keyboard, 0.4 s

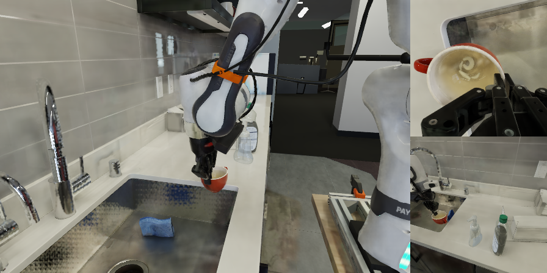R 9 371 718, 11 98 18, -43 21 -88, 6. Camera 427, 0 30 95, 100 0 0

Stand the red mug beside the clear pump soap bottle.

> d30 r17 w36 x6
